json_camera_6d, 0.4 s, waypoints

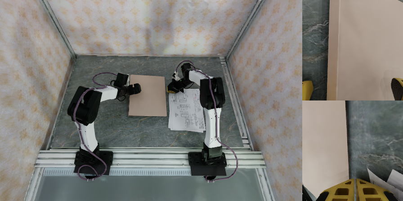R 116 -63 1112, -68 37 63, 73 34 59, 0. L -125 -67 1089, 31 -7 95, 93 -19 -32, 87. Camera 949, 1 -49 -87
{"right": {"position": [0.116, -0.063, 1.112], "rotation": [-0.009, -0.864, 0.503, 0.732, 0.337, 0.592], "gripper": 0.000}, "left": {"position": [-0.125, -0.067, 1.089], "rotation": [-0.204, -0.979, -0.003, 0.927, -0.193, -0.322], "gripper": 0.087}}

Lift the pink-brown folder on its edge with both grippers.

{"right": {"position": [0.115, -0.059, 1.114], "rotation": [-0.010, -0.861, 0.509, 0.744, 0.334, 0.579], "gripper": 0.000}, "left": {"position": [-0.104, -0.067, 1.082], "rotation": [-0.190, -0.982, 0.006, 0.915, -0.180, -0.363], "gripper": 0.087}}
